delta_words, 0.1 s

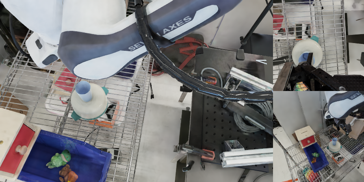R -105 534 351, 18 96 21, 96 -12 -24, 88. Camera 772, 0 89 45, 100 0 0

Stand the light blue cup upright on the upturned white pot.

done
